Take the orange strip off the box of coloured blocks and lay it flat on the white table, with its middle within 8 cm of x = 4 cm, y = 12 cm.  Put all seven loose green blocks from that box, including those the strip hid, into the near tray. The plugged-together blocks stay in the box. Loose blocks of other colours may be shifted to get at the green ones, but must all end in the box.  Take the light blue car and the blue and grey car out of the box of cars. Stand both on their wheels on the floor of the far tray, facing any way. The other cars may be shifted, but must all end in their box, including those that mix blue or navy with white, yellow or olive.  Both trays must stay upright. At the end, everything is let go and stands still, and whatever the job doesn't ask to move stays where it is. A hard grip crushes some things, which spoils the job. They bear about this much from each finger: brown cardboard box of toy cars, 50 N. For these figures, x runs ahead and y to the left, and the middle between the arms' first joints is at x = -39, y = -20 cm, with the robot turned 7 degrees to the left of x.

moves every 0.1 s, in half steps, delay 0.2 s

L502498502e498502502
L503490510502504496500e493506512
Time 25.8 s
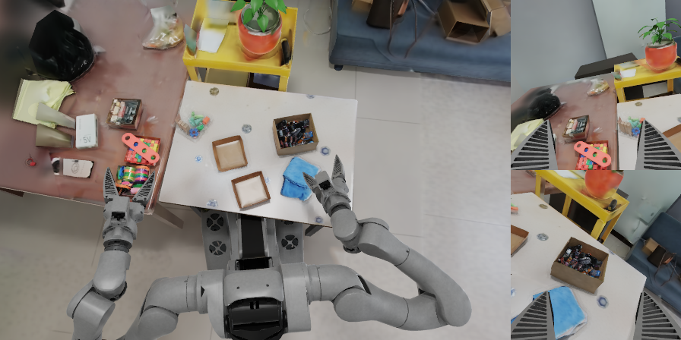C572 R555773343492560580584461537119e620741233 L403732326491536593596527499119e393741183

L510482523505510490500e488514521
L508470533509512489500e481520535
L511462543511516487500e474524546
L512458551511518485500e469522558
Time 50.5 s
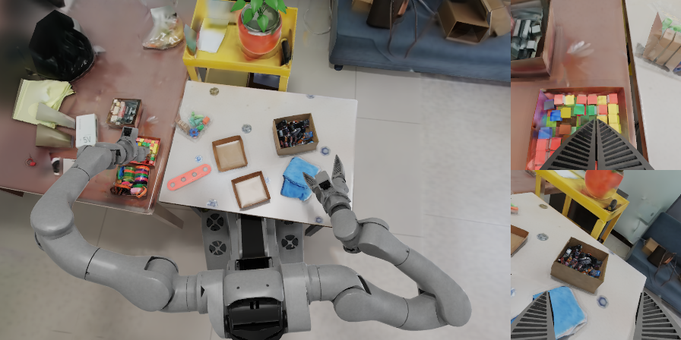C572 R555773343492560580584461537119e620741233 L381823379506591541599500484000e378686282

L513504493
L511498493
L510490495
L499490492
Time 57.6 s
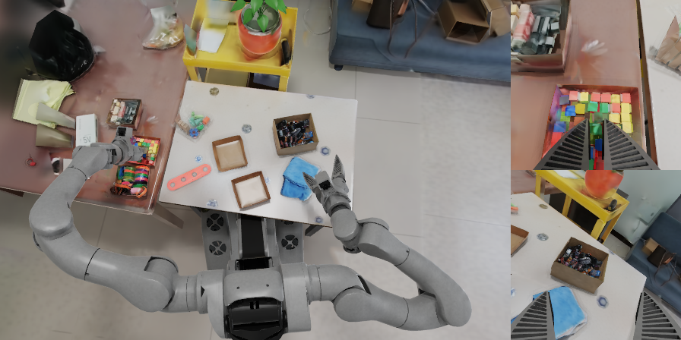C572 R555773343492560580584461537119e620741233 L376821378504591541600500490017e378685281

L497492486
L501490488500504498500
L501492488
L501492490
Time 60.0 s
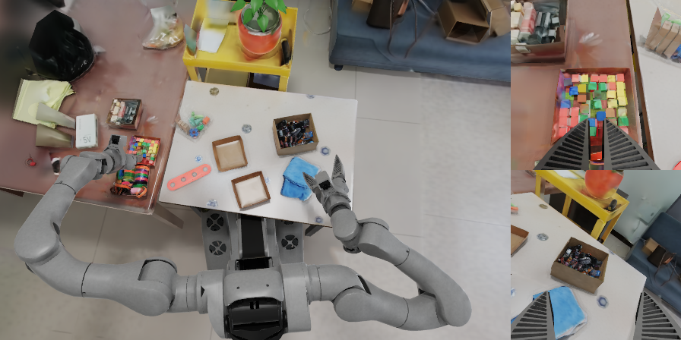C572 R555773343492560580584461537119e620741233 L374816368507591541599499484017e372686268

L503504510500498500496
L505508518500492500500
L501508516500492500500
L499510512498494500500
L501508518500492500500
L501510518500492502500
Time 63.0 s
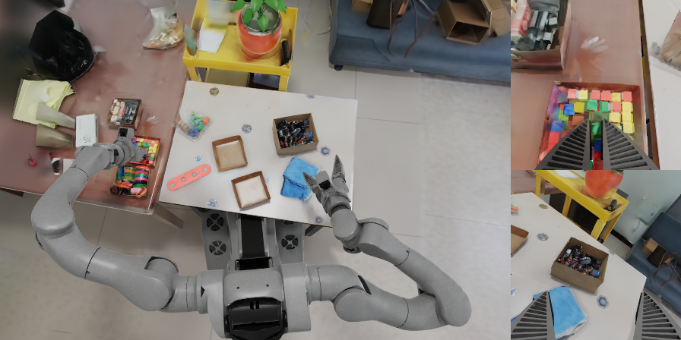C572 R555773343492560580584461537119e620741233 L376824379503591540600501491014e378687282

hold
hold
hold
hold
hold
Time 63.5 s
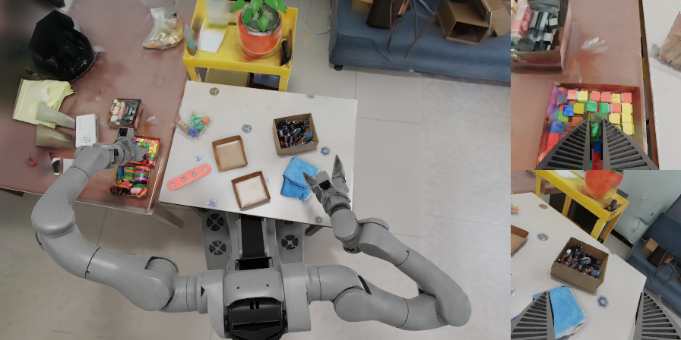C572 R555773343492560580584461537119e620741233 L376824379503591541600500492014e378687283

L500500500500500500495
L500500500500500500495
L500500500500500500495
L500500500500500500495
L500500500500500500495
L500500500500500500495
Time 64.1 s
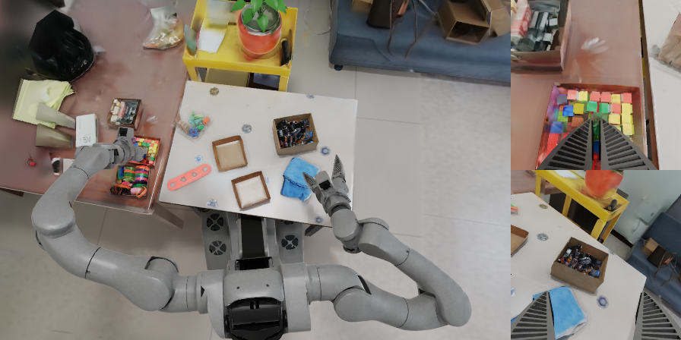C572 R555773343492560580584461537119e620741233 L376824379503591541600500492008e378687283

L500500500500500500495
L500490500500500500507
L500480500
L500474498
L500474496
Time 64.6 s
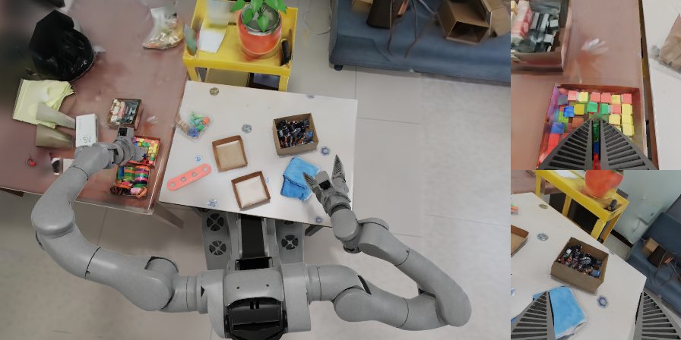C572 R555773343492560580584461537119e620741233 L376822380503591541600500492008e378686282

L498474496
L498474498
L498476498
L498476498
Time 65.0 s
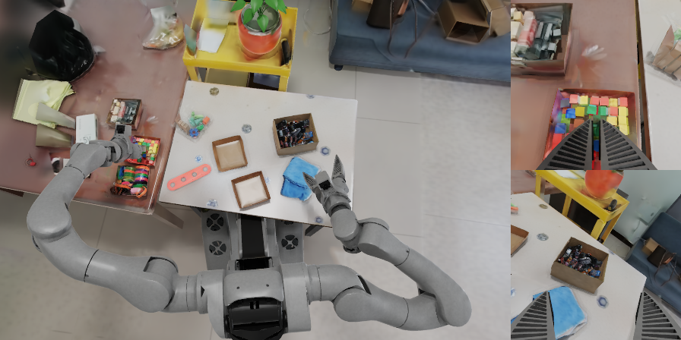C572 R555773343492560580584461537119e620741233 L376817380504591541600500492006e377684280

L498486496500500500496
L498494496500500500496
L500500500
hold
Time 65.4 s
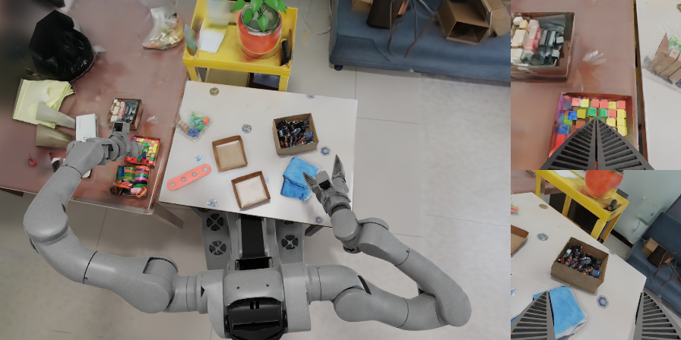C572 R555773343492560580584461537119e620741233 L376814380504591541600499492000e377683279

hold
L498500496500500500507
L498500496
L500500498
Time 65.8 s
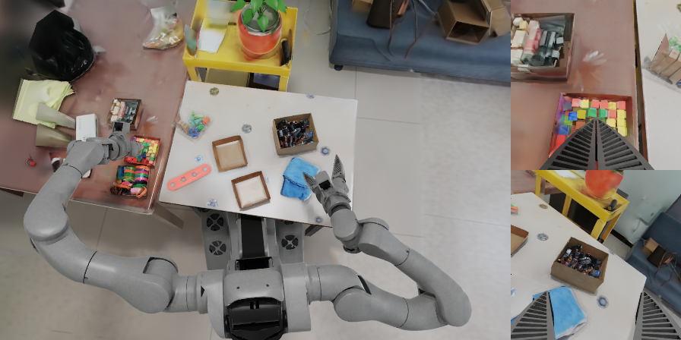C572 R555773343492560580584461537119e620741233 L376814380504591541600500492000e377683279

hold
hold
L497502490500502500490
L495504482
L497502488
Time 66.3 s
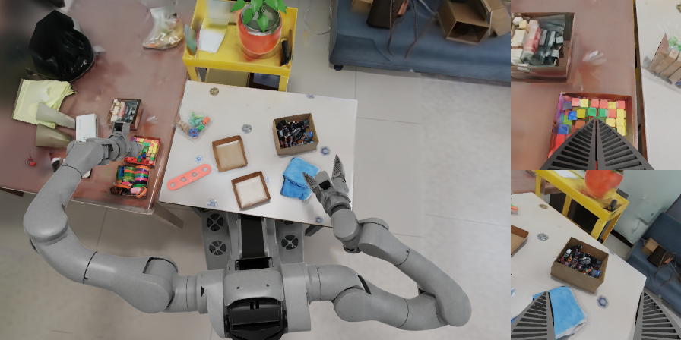C572 R555773343492560580584461537119e620741233 L376814379504591541600500491000e377683278

L497502490500502500500
L495504486500504500500
L497502486
L497500488500502500500
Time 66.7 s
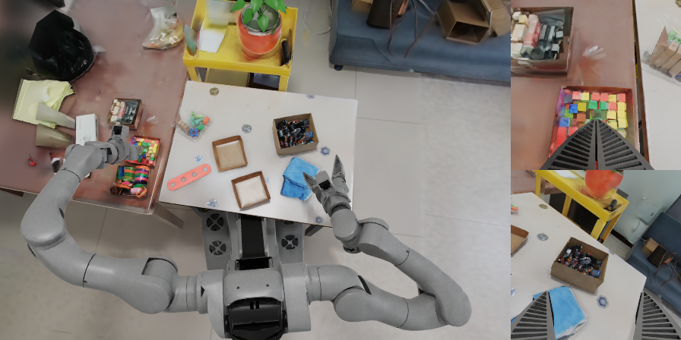C572 R555773343492560580584461537119e620741233 L375815376505591541599499489000e375683275

L499502488500504500500
L499502490
L499502492
L499502492500502500500
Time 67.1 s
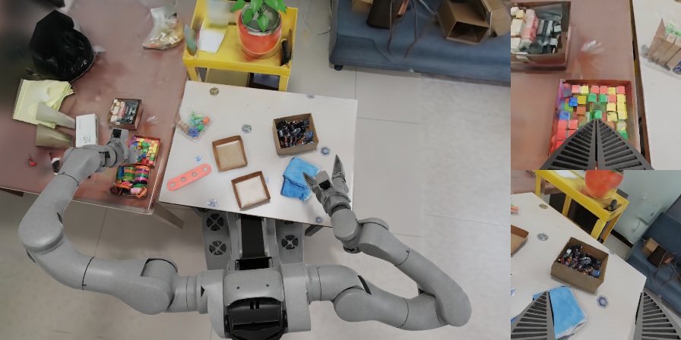C572 R555773343492560580584461537119e620741233 L375815373506591541599499488000e374684273

L497502490
L499500492
L498500494502502500500
L496500494
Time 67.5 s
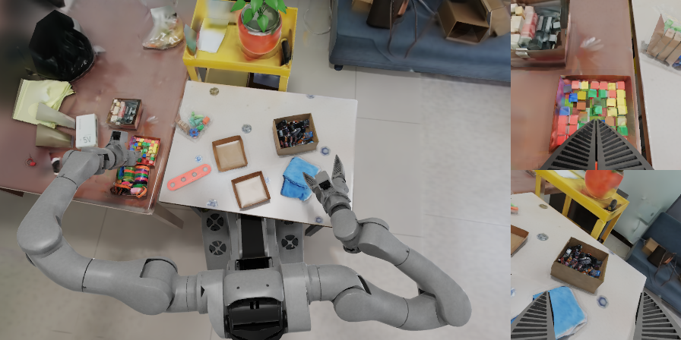C572 R555773343492560580584461537119e620741233 L375816371506591541599499487000e373684271

L500500494
L500500496500502500500
L496502494
L496500494
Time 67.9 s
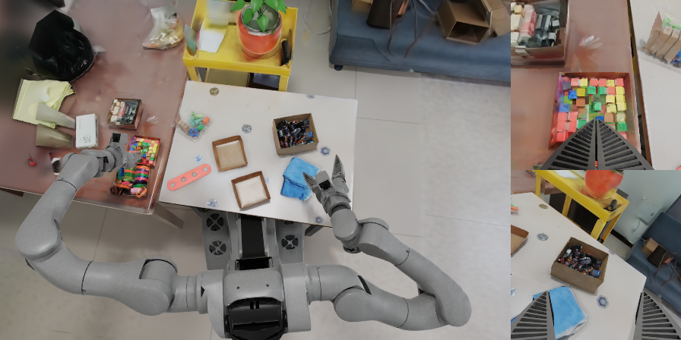C572 R555773343492560580584461537119e620741233 L375816370507591541599499486000e372685269

L496500494
L496500494500502500500
L496502494
L498500496
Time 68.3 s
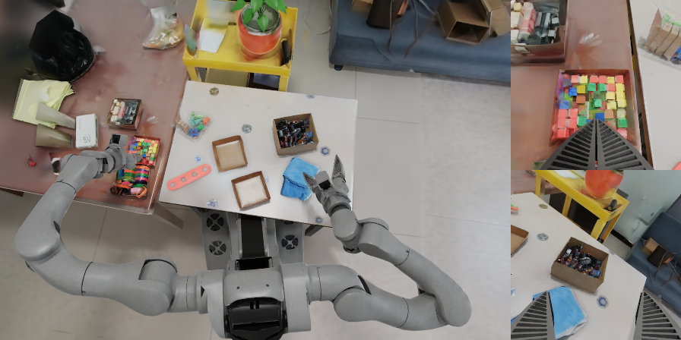C572 R555773343492560580584461537119e620741233 L374816369507591541599499485000e372685268

hold
hold
hold
hold
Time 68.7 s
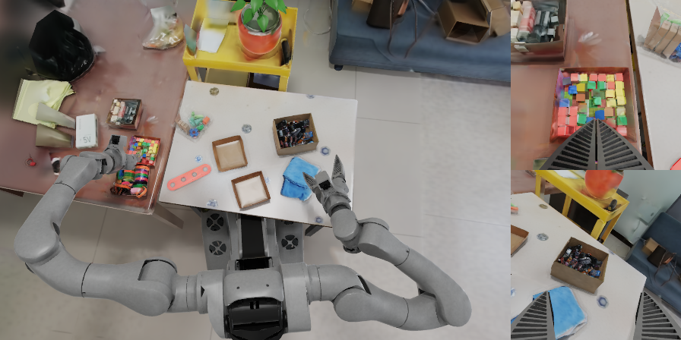C572 R555773343492560580584461537119e620741233 L374816368507591541599499484000e372685268

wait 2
L501506510500500500519
L504510520500496500519
L505508516500496500514
L501510514500496502500
L502508520
L503508518502496500500
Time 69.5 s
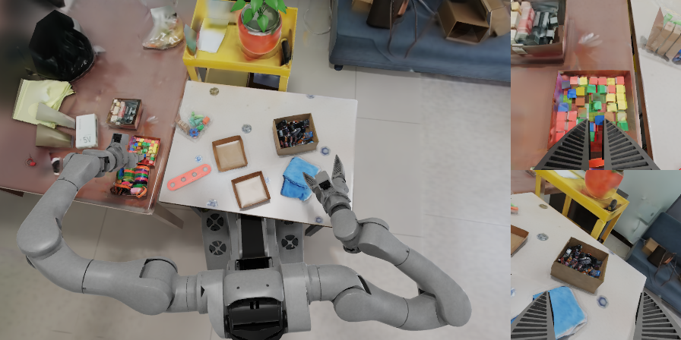C572 R555773343492560580584461537119e620741233 L375818371506591541599500486017e373685272

L503510516
L505508518
L503508518
L503506514
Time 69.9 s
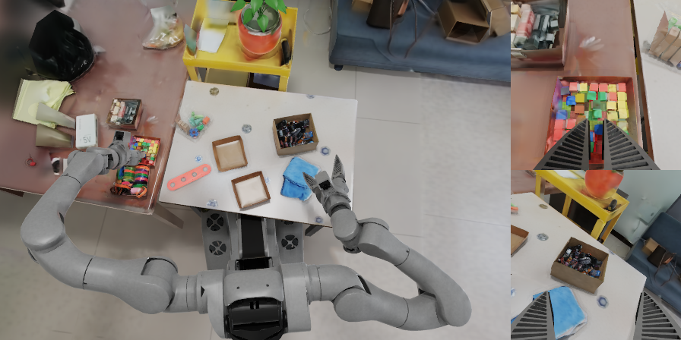C572 R555773343492560580584461537119e620741233 L375819375505591541599501487017e375685275

L503506512
L505504512
L505504512
L505504512
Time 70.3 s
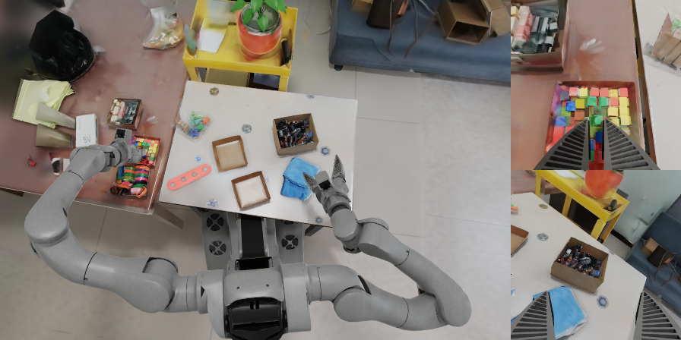C572 R555773343492560580584461537119e620741233 L375820377504591541599501487017e376686278

L503504510
L503504510
L503502510
L504504506
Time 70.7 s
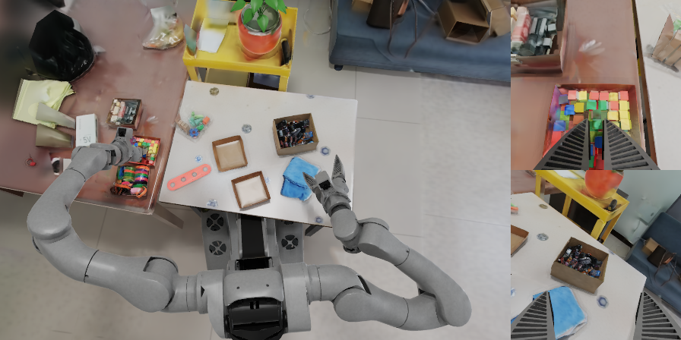C572 R555773343492560580584461537119e620741233 L376821378504591541599501487017e377686280

L504506504
L504506504
L504506504
L502506504
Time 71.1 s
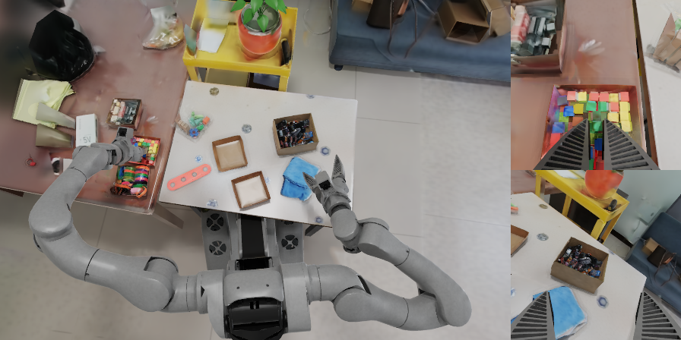C572 R555773343492560580584461537119e620741233 L376822379504591541599501487017e377686281

L502504504
L504504504
L504506504
L502506504
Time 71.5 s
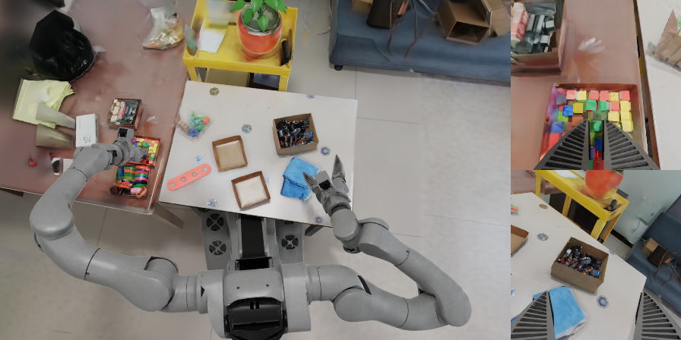C572 R555773343492560580584461537119e620741233 L376823379505591541599501487017e378687282

L502504504
L502500506
L502498506
L504498504
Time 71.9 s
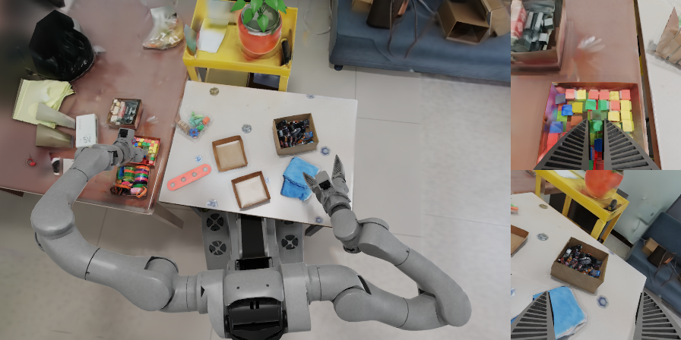C572 R555773343492560580584461537119e620741233 L376824379504591541599501487017e378687282

L504500504
hold
hold
hold
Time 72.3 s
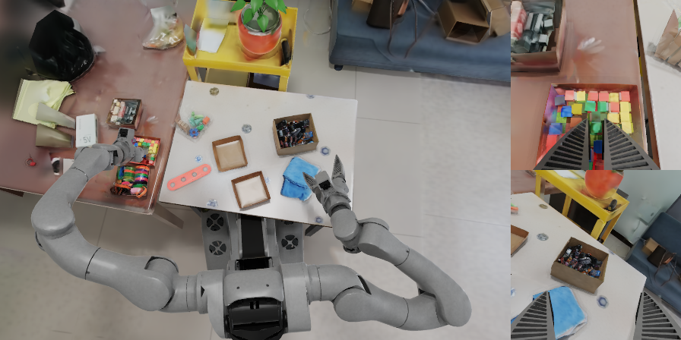C572 R555773343492560580584461537119e620741233 L376824379505591541599500488017e378687282

hold
L500500500500500500495
L500500500500500500495
L500500500500500500494
L500500500500500500495
L500500500500500500495
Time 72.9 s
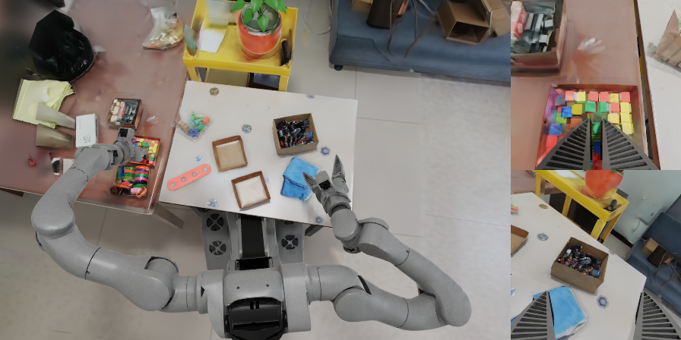C572 R555773343492560580584461537119e620741233 L376824379505591542599500488012e378687282

L500500500500500500495
L500500500500500500495
L500500500498500500495
L500500500500500500495
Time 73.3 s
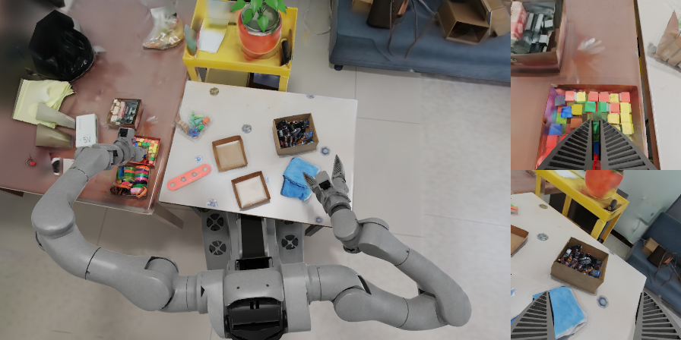C572 R555773343492560580584461537119e620741233 L376824379505591542599500488008e378687282

L500490498500500500507
L500480498
L498474500
L498474498
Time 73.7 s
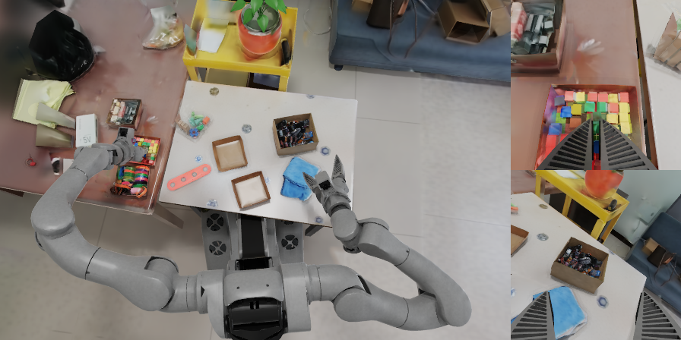C572 R555773343492560580584461537119e620741233 L377822379505591541599500488008e378687282

L496474498
L496474500
L496474500
L496474500
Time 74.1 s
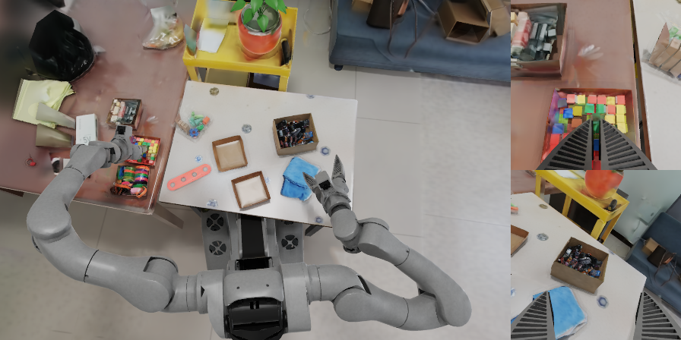C572 R555773343492560580584461537119e620741233 L377817379506591542599499488008e377684280

L496484500
L496494500
L496498498
L494498498
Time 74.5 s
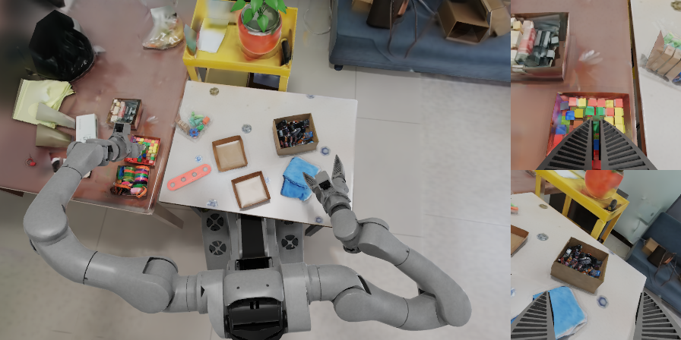C572 R555773343492560580584461537119e620741233 L377814379506591542599499488008e377683278

L496500498
hold
hold
hold
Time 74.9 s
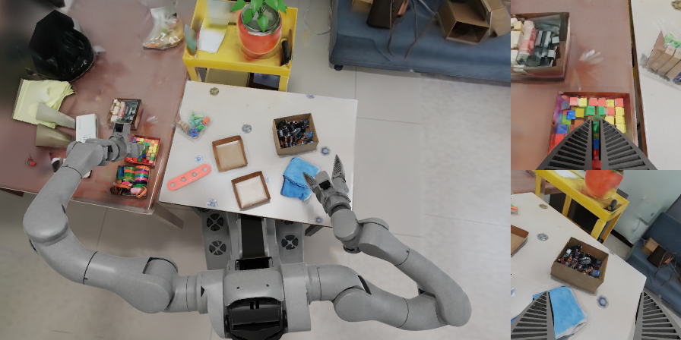C572 R555773343492560580584461537119e620741233 L376814379505591541599500488008e378682280

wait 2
L525496510500506500500e507496509
L600488530502524504500e522484530
L706484540504546506500e544472554
L797490519506564504500e567466573
L856506465502576502500e586466583
L726510459498548502500e558482553
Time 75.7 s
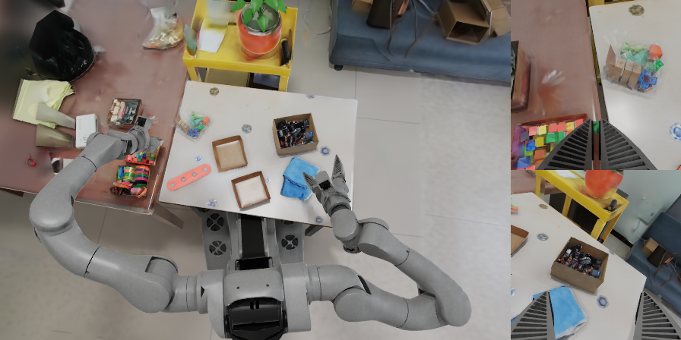C572 R555773343492560580584461537119e620741233 L412811385513590542592505461008e385678287

L722522411496548500500e564486551
L778528349494564498500e588484561
L700520381492546495500e563492543
L651524369492538499500e559498537
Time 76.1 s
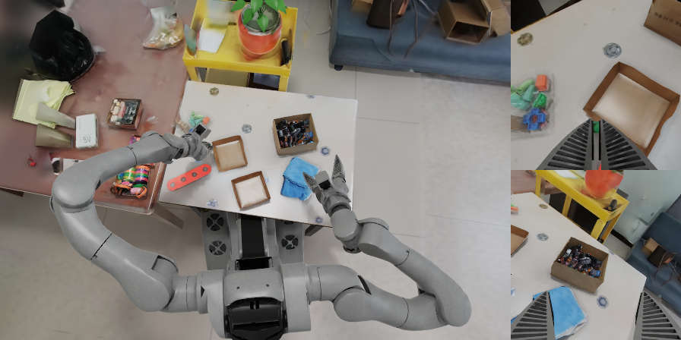C572 R555773343492560580584461537119e620741233 L467813368529590532567505426008e398674298

L656522346492540497500e565498535
L621520361490532497500e552500528
L547510437494514498500e523502512
L514504481
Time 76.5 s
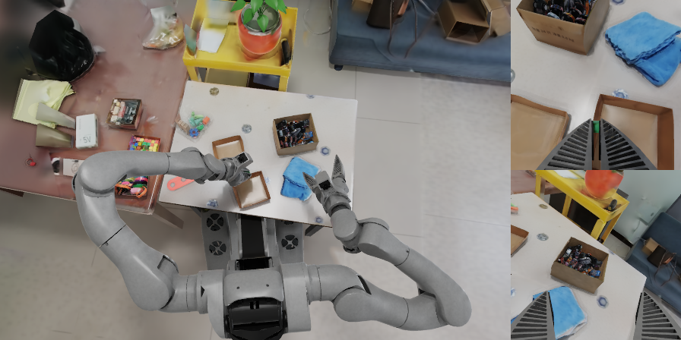C572 R555773343492560580584461537119e620741233 L493817343536591520546501411008e409673305

L506500496
L506498498
L506498498
L506498498
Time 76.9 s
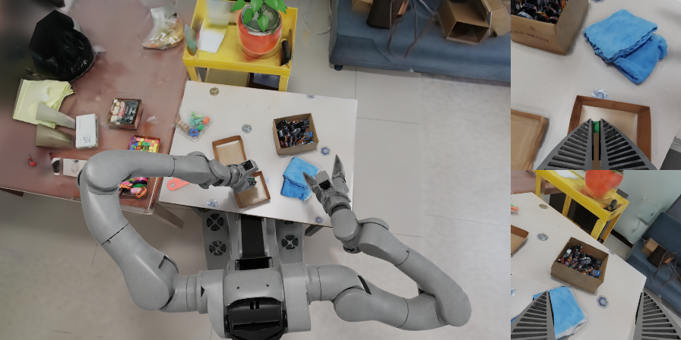C572 R555773343492560580584461537119e620741233 L495817340537591518545500411008e412673306

hold
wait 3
L502524500e507516511
L508568497e518550529
L507584492e521562534
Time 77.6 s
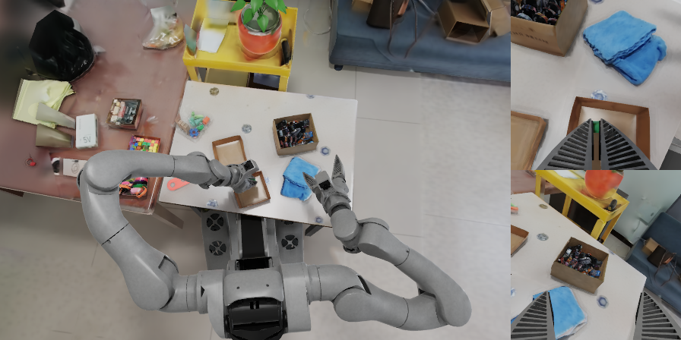C572 R555773343492560580584461537119e620741233 L496818340538591518545499411008e412675307

L503550490e513538519
L498518496
L496504504
L496504504
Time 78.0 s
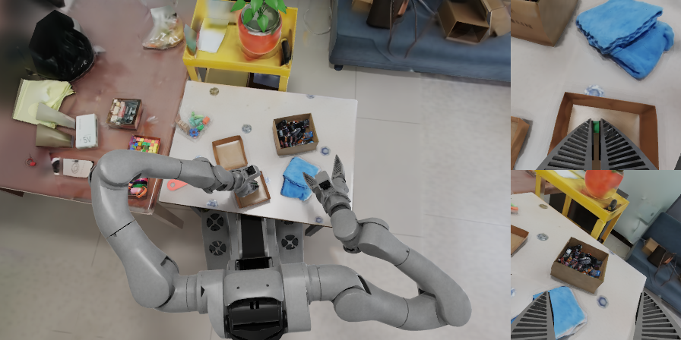C572 R555773343492560580584461537119e620741233 L497828339538591518545499411008e415681311

L496504504
L496504504
L496502504
L498502504
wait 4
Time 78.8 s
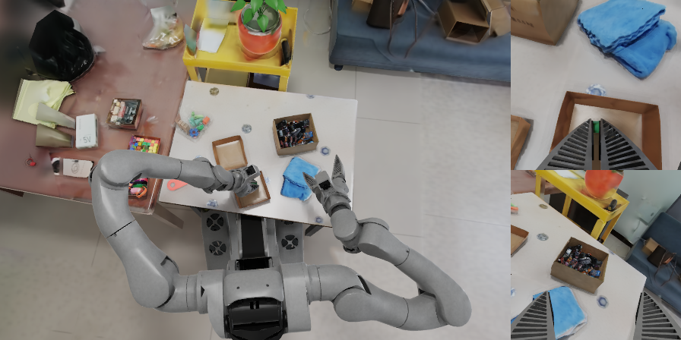C572 R555773343492560580584461537119e620741233 L497829339537591518545499411008e415681311

L500500500500500500514
L500500500500500500514
L500500500500500500509
hold
hold
